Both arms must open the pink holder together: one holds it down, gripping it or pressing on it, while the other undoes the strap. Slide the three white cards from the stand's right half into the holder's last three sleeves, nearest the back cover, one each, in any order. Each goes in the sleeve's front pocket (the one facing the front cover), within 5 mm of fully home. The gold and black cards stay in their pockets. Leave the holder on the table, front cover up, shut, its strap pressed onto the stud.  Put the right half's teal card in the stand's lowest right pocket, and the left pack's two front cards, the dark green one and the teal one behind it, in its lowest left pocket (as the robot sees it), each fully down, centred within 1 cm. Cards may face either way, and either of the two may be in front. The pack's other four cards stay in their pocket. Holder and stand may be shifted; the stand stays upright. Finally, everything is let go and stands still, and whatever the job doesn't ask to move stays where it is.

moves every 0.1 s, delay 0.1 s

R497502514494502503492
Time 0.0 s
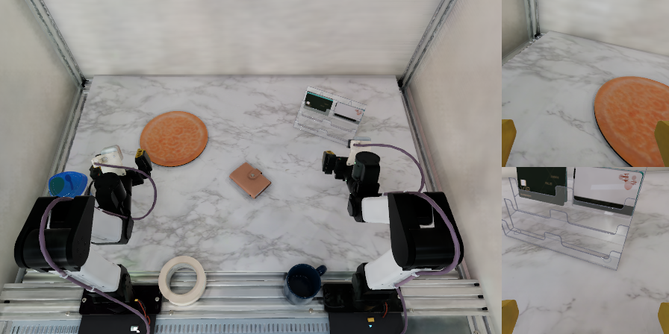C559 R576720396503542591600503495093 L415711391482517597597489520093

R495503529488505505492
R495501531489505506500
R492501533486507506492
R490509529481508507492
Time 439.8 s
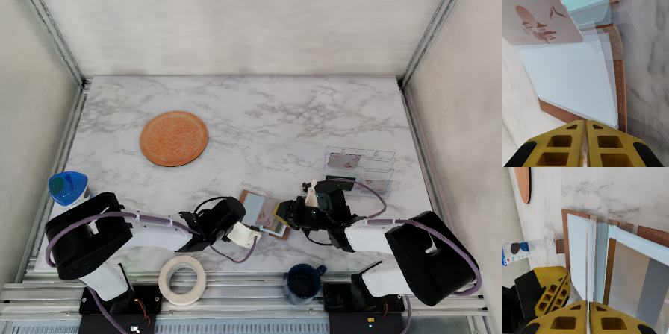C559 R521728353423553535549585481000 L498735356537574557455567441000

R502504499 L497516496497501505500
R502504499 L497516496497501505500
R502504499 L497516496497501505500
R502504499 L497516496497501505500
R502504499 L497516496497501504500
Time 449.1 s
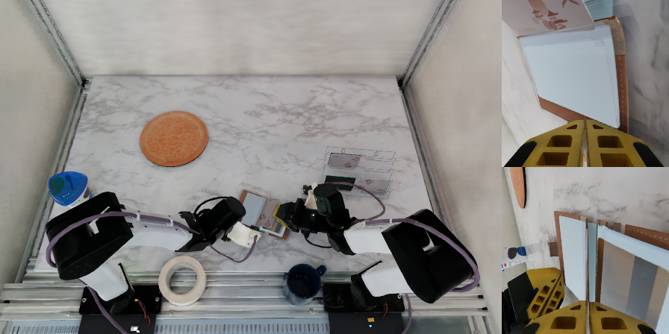C559 R521730352424554537550584479000 L497735356535574558455568441000

R500500500 L499516494496502504500
R499500500 L499516494496502504500
L499516494496502504500
R499500501 L499516494496502504500
R499501502 L499516494496502504500
R499501502 L499516494496502504500
R499501502 L499516494496502504500
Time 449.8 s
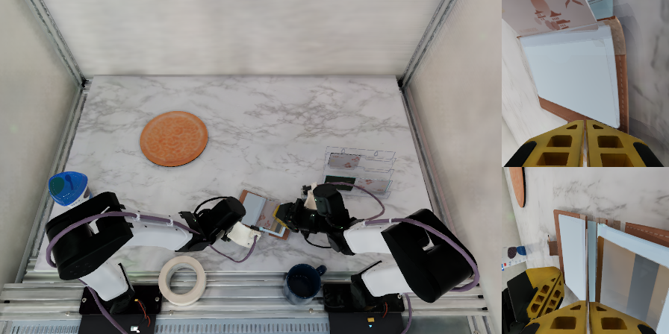C559 R521730352424554537549584479000 L497735356535574558455568441000

R499502502 L499516494496502504500
R500502502 L499516494496502504500
R500502501 L499516494496502504500
L499516494496502504500
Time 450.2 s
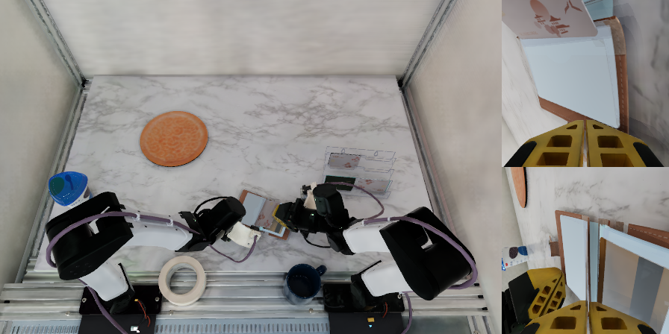C559 R521730352424553537549585479000 L497735356535574558455568441000

R500502501 L499516494496502504500
L499516494496502504500
L499516494496502504500
L499516494496502504500
L499516494496502504500
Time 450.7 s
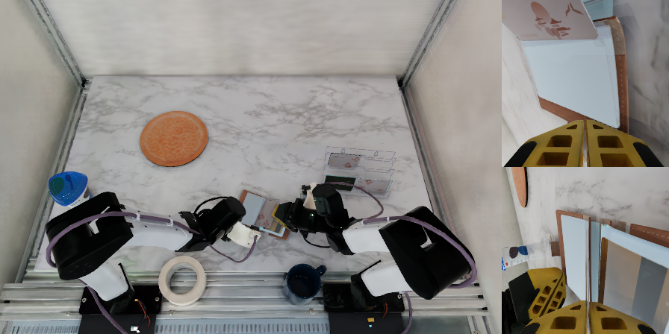C559 R520730353424553537549585479000 L497735356535574558455568441000

R501502500 L499516494496502504500
R501502500 L499516494496502504500
L499516494496502504500
L499516494496502504500
L499516494496502504500
L499516494496502503500
L499516494496502504500
L499516494496502504500
L499516494496502504500
L499516494496502504500
R500501500 L499516494496502504500
R499501501 L499516494496502504500
L499516494496502504500
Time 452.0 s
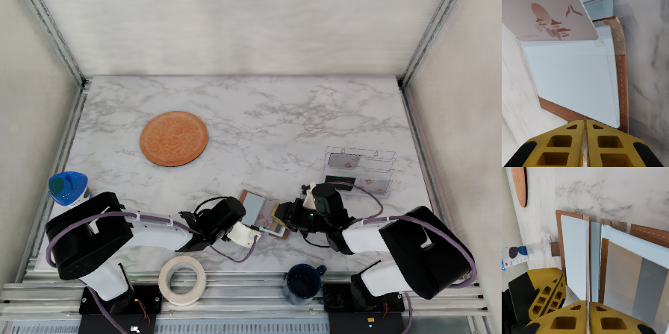C559 R520730353424553537549585479000 L497735356535574558455568441000

R499501501 L499516494496502504500
L499516494496502504500
R499501500 L499516494496502504500
R499501500 L499516494496502504500
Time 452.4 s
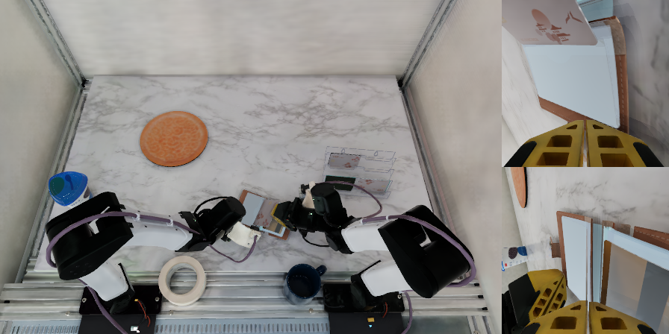C559 R520730353424553537549585479000 L497735356535574558455568441000

L499516494496502504500
L499516494496502504500
L499516494496502504500
L499516494496502504500
L499516494496502504500
L499516494496502504500
L499516494496502504500
L499516494496502504500
R499501500 L499516494496502504500
L499516494496502504500
R498500500 L499516494496502504500
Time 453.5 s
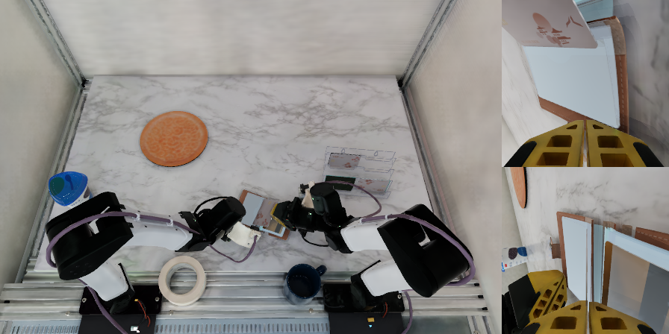C559 R519730353424553537549584479000 L497735356535574558455568441000

L499516494496502504500
R498500500 L499516494496502504500
R498500500 L499516494496502504500
R497500501499500501500 L499516494496502504500
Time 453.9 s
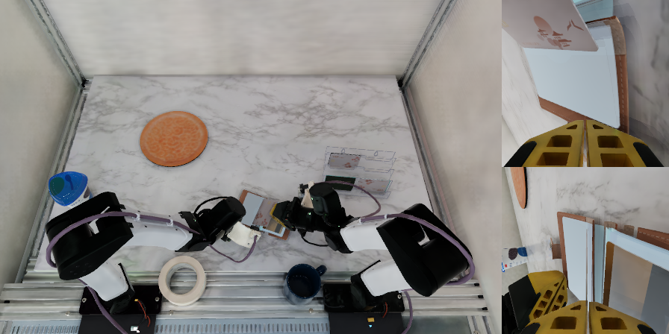C559 R519730353424554537549584479000 L497735356535574558455568441000

R497500501 L499516494496502504500
R497500501 L499516494496502504500
R497500500 L499516494496502504500
R497499500 L499516494496502504500
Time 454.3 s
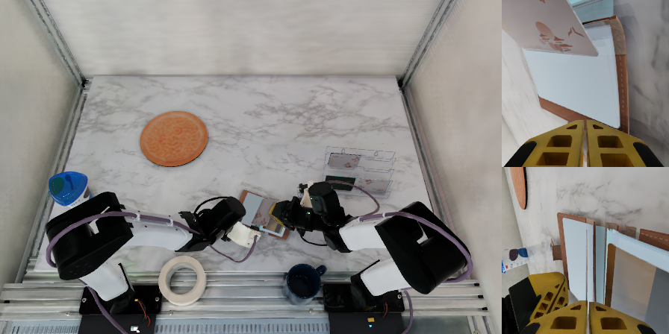C559 R519730354424553537549585478000 L497735356535573558455568441000

R498499500 L499516494496502504500
L499516494496502504500
L499516494496502504500
L499516494496502504500
L499516494496502504500
L499516494496502504500
L499516494496502504500
R498500500 L499516494496502504500
R498500500500498501500 L499516494496502504500
R498500500 L499516494496502504500
R498500500 L499516494496502504500
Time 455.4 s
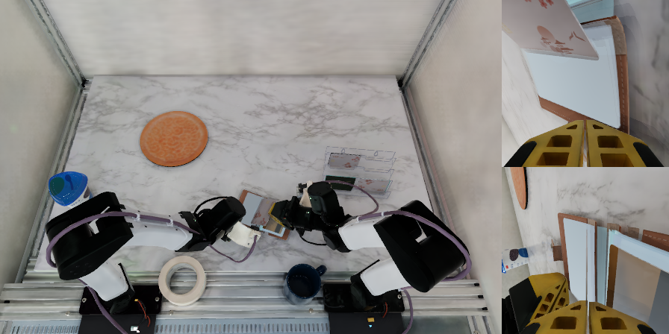C559 R518730354424553537549585478000 L497735357535573558455568441000

R498500499500497501500 L499516494496502504500
R498500499500497501500 L499516494496502504500
R498500500500497501500 L499516494496502504500
R498500500500497501500 L499516494496502504500
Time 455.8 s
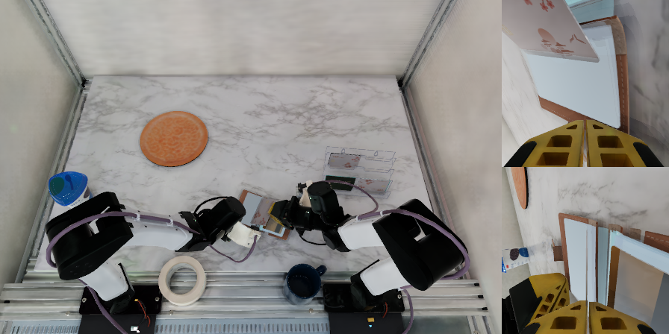C559 R518730354424553537548585479000 L497735357535573558455568441000

R498500500500496502500 L499516494496502504500
R498500500500496502500 L499516494496502504500
R497500500500496502500 L499516494496502504500
R497499500500497501500 L499516494496502504500
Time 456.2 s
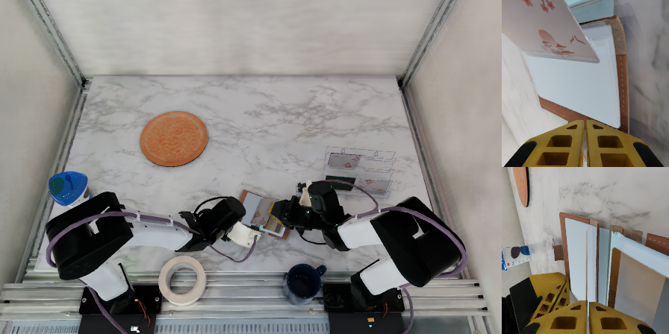C559 R518730354422552536548585480000 L497735357535573558455568441000

R497499500500497501500 L499516494496502503500
R497499500500496501500 L499516494496502504500
R497500500500496502500 L499516494496502504500
R497500500500496502500 L499516494496502504500
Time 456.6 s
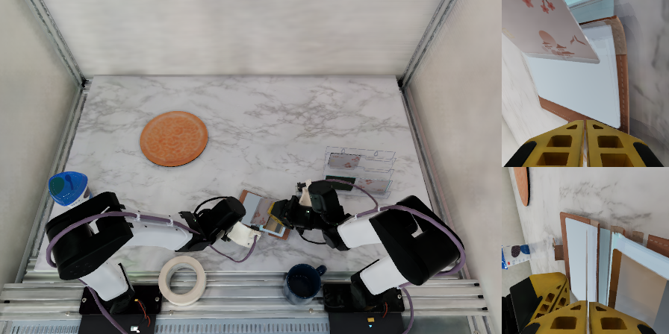C559 R518730354422552535548586480000 L497735357535573558455568441000

R500500500500500500500 L499516494496502504500
L499516494496502503500
L499516494495502503500
L499516494495502503500
R500500500499499500514 L499516494496502504500
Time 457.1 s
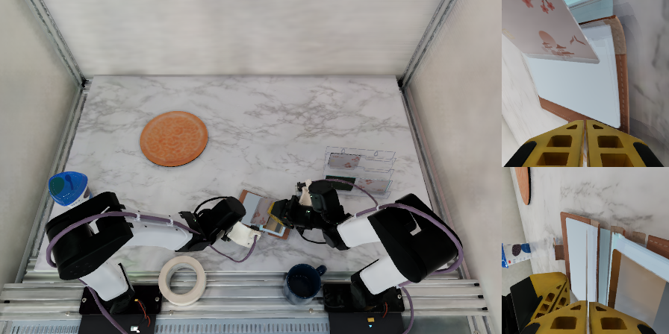C559 R518730355421551535547586481000 L497735357535573558455568441000

R500499500499499500506 L500516493496502503500
R499498500498498501500 L499516494495502503500
R501500498497498501500 L499516494495502503500
R500497499497497500506 L499516493496502504500
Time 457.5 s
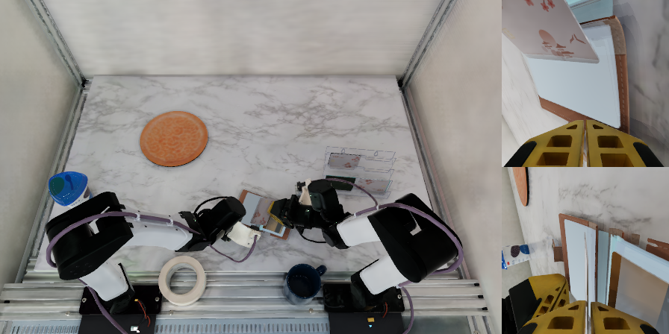C559 R518730355422552535548585480003 L497735357535573558455568441000

R500496498497497498506 L500516493496502503500
R501497496496497495505 L499516494495502504500
R503498495495498492500 L499516494495502503500
R504498495495498491500 L499516494495502503500
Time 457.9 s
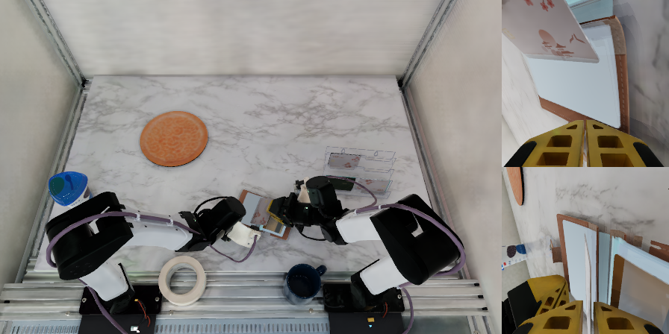C559 R517730355423556532551583477006 L497735357535573558455568441000

R503498496496498490500 L499516493495502503500
R503497496496498489500 L499516494496502503500
R503496496496498488500 L499516493495502504500
R503496496496498487505 L499516493495502504500
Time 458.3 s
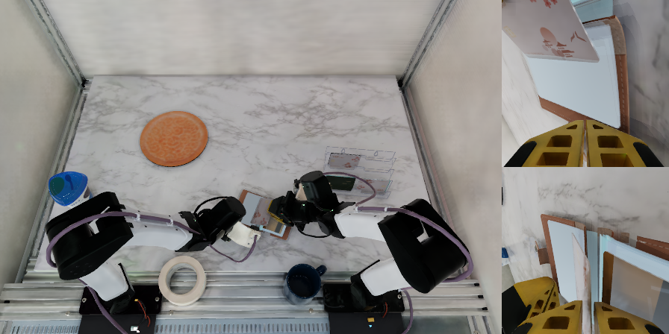C559 R518731355431566528560575472007 L497735357535573558455568441000

R503495497496498486505 L499516493495502504500
R503495497496498486505 L499516493496502504500
R503495498496498486500 L499516494496502504500
R502494500496498485500 L499516494495502503500
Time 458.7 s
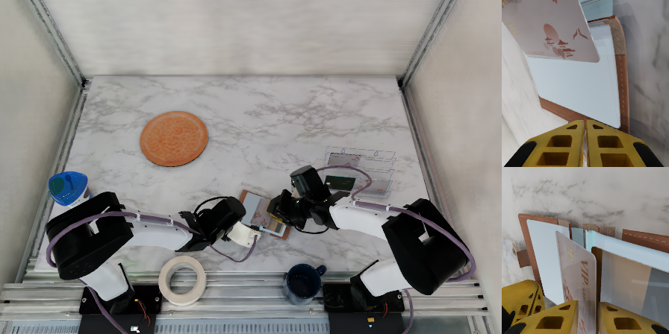C559 R519732354443579523572562468013 L497735357535573558455568441000

R501495500495498484500 L499516493495502503500
R501496500494498483500 L499516493495502503500
R502497500494499482500 L500516494496502503500
R502497499493499482500 L499516493496502504500
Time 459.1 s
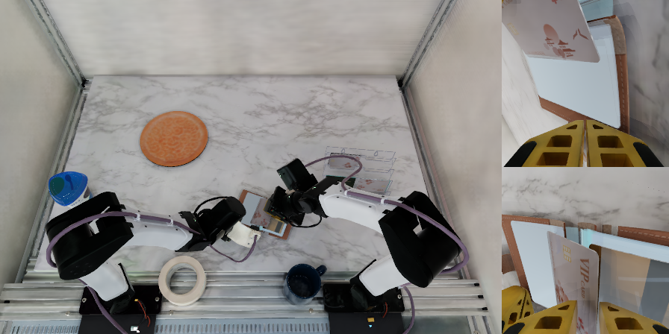C559 R519732354458589517582545465014 L497735357535573558455568441000

R503497499493499482500 L499516493496502504500
R503497499493500482500 L499516493495502503500
R503497499493501482500 L499516494495502503500
R503496499495501488500 L499516493495502504500
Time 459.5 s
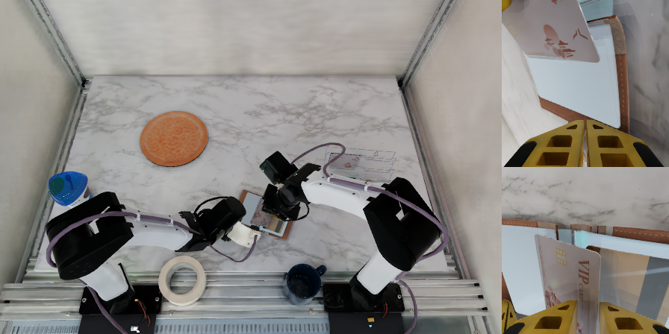C559 R519733354477597509590525465014 L497735357535573558455568441000

R502496499497502494500 L499516493496502504500
R501495500498503499500 L500516494496502503500
R500495500 L499516494496502503500
R497495501 L500516494496502503500
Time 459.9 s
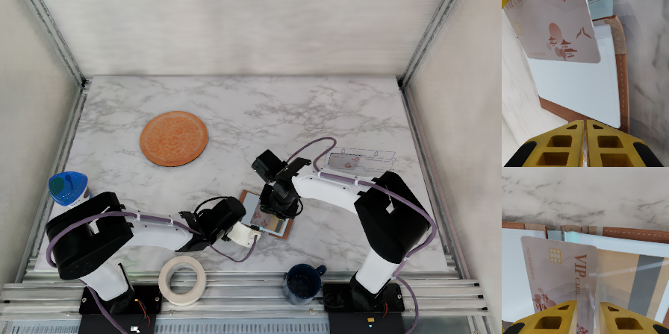C559 R520733354486599506593515465014 L497735357535573558455568441000

R496495502500502502500 L500516493495502503500
R496495502500502503500 L499516493495502503500
R497497501 L500516493496502503500
R498497500 L500516493496502504500
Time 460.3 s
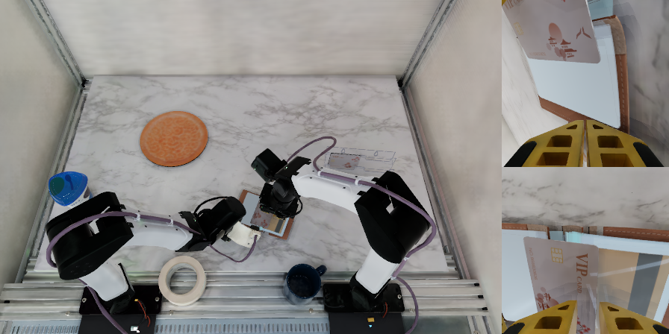C559 R520732354486599506592515464014 L497735357535573558455568441000

R498497501 L499516494496502504500
R498497501 L499516494496502503500
R498498501 L499516493496502504500
R498498500 L499516493495502503500
R498498500 L499516493495502503500
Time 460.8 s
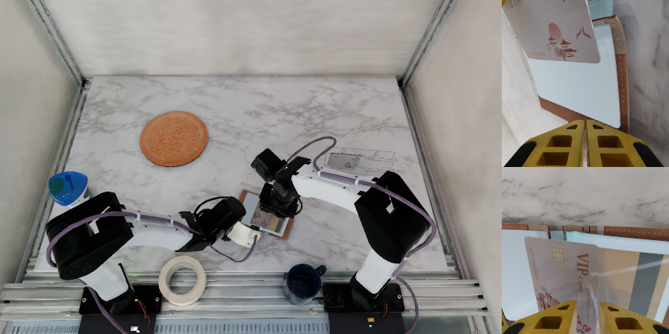C559 R519732354486599506592515463014 L497735357535573558455568441000

R499498501 L500516493496502503500
R499498501 L500516493496502504500
R499498501 L499516494496502504500
R499498501 L499516493496502503500
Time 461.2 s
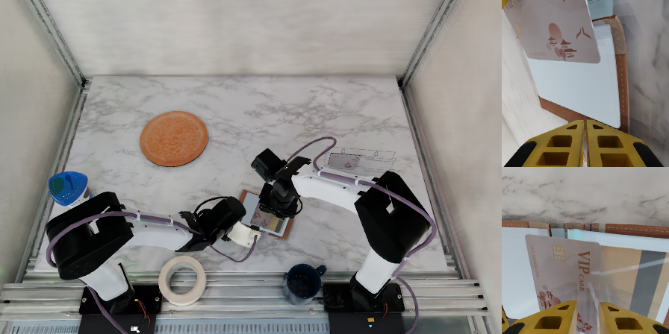C559 R519732354485599506592516463014 L497735357535573558455568441000

R499498501 L499516494496502503500
R499498501 L499516494496502503500
R499498501 L499516493496502503500
R499498501 L500516493495502503500
L499516493495502503500
L500516493496502503500
L500516493496502504500
L499516494496502504500
L499516494496502503500
R502500501 L500516494496502503500
R504500500 L499516493495502503500
R504502500500500499500 L499516493495502503500
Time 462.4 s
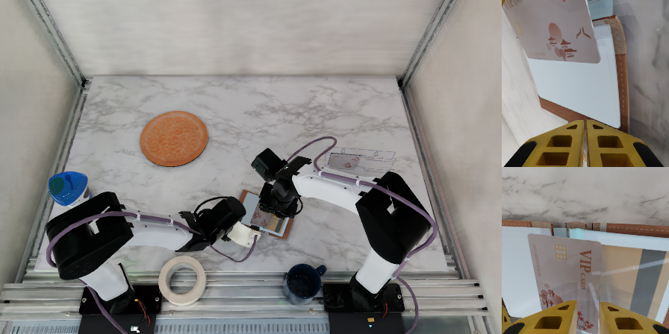C559 R519732354485599506592517463014 L497735357535573558455568441000

R505505500 L499516493496502503500
R505506499 L499516493496502503500
R505506499 L499516493496502504500
R505506499 L499516493496502504500
R505506499 L499516493496502503500
R505506499 L499516494496502503500
R505506498 L499516493496502504500
R505506498 L499516494496502503500
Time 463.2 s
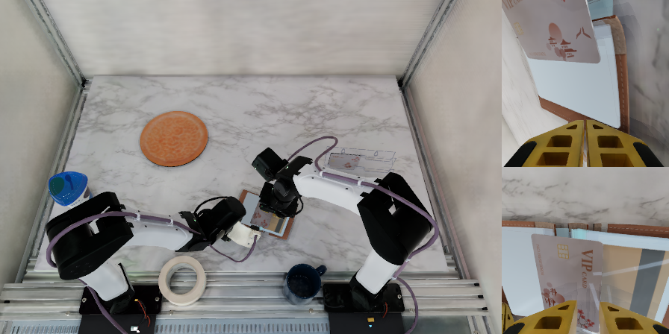C559 R519731354484599507591517463014 L497735357535573558455568441000

R505506497498499498500 L499516494495502503500
R504506497498499498500 L499516493495502503500
R503505497 L500516493495502503500
R502505498 L500516493496502503500
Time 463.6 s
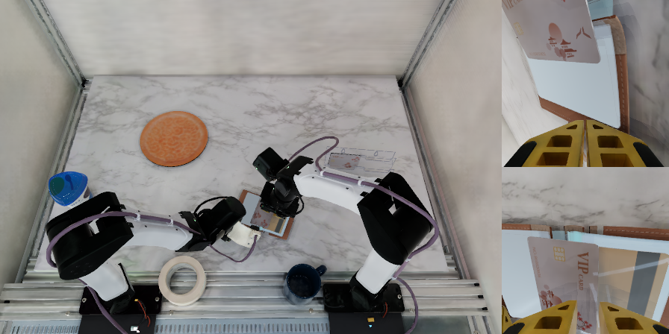C559 R520731354485599507591517463014 L497735357535573558455568441000

R501504498 L499516493496502504500
R500503499 L499516493496502504500
R500503499 L499516493496502503500
L499516493496502503500
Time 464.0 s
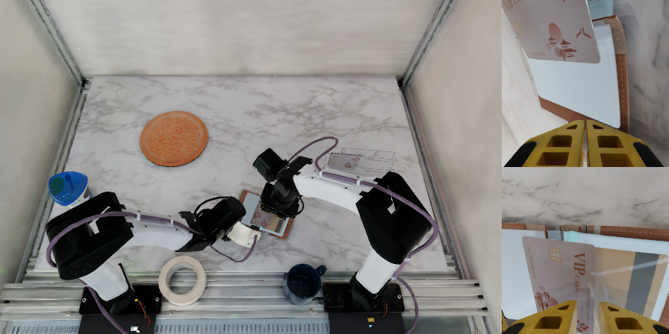C559 R520732354485599506592516463014 L497735357535573558455568441000

L499516494496502504500
L499516493496502504500
L500516493495502503500
R499501500 L500516493495502503500
R498502500499500499500 L500516493496502503500
R496502501 L499516493496502504500
R494501502 L499516494496502504500
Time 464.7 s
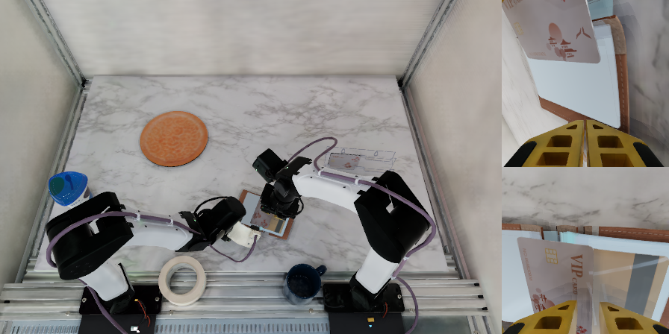C559 R520733354486599505592515463014 L497735357535573558455568441000

R492498503 L499516493495502504500
R491498504 L499516493495502504500
R490498504 L499516493496502503500
R489498503 L499516493496502504500
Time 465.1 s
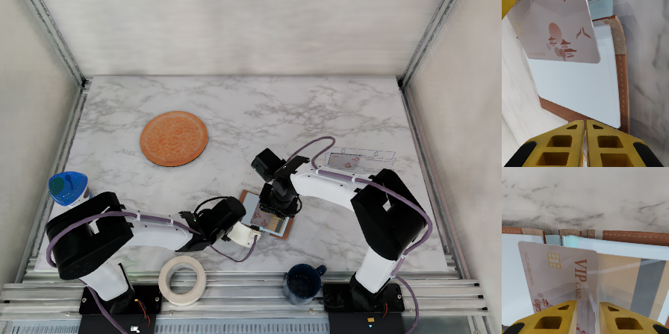C559 R520734354487599504592514463014 L497735357535573558455568441000

R490498502 L499516493496502504500
R491498501 L499516493495502504500
R493498501 L499516493495502504500
R493498501 L499516493496502504500
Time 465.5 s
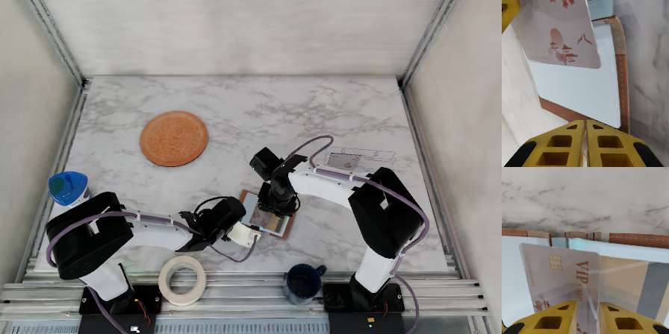C559 R519734355487599504592514464014 L497735357535573558455568441000

R494498500 L499516493496502504500
R496498500 L499516493495502504500
R498498501 L499516493495502504500
R499498501 L499516493495502504500
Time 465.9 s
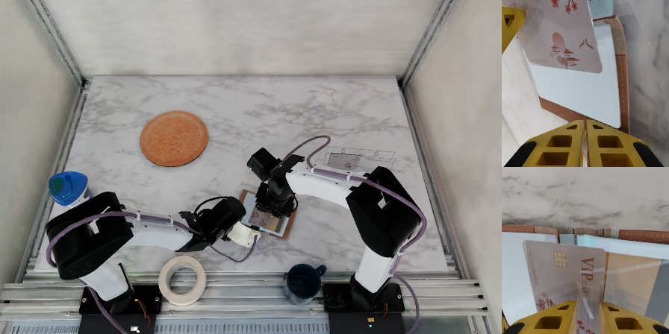C559 R517734355487599504592514464014 L497735357535573558455568441000

R499498501 L499516493496502504500
R499498501 L500516493496502503500
R499498501 L499516493495502504500
R500498501 L499516493495502504500
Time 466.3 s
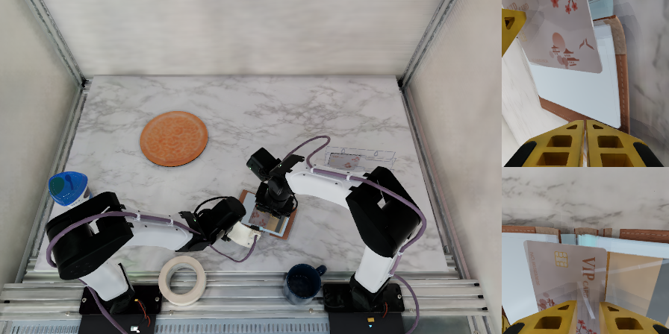C559 R517734355487599504592514463014 L497735357535573558455568441000

L499516493496502504500
L499516493496502504500
R502498499501500501500 L499516493495502504500
R503496499 L499516493495502504500
R506497498 L500516493496502503500
R508497497 L499516493496502504500
R508498497 L499516493495502504500
R508500497500500500500 L499516493495502504500
R507501498 L499516493496502504500
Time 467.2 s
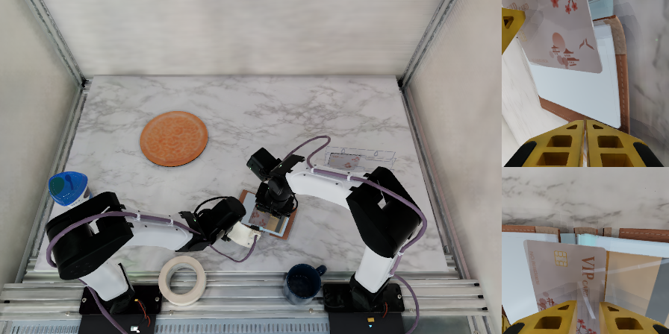C559 R517734355487599504592514463014 L497735357535573558455568441000

R506502498 L499516493495502504500
R506502498 L499516493495502504500
R507502498 L499516493496502504500
R507502498 L499516493496502504500
R507502498 L499516493495502504500
R506502498 L499516493495502504500
R505502498 L499516493496502504500
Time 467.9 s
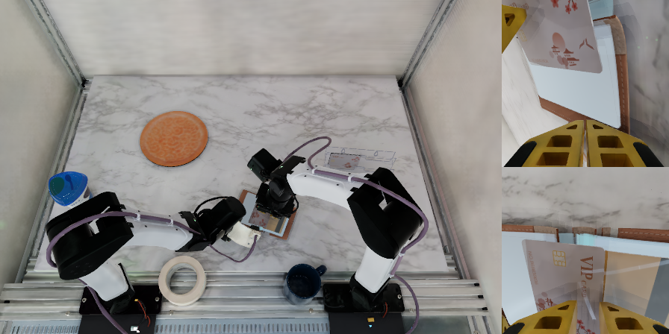C559 R517734355486599505592515463014 L497735357535573558455568441000

R505502498 L499516493496502504500
R505502498 L499516493495502504500
R505501498 L499516493495502504500
R505501498 L499516493496502503500
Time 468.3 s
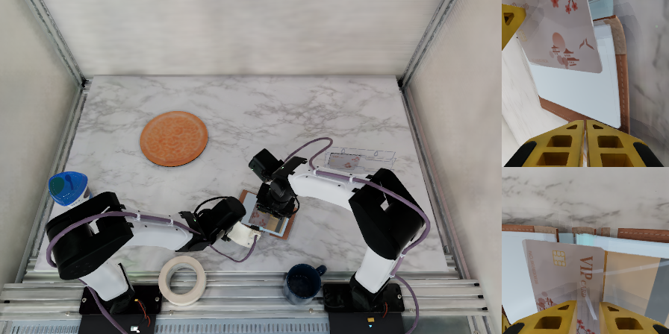C559 R518734355485599505592516463014 L497735357535573558455568441000

R504502498 L499516493496502504500
R504502498498500497500 L499516493495502504500
R504502498498500497500 L499516493495502504500
R504501498 L499516493496502504500
R504501498 L499516493496502504500
R504501498 L499516494496502504500
R504501498 L499516493495502504500
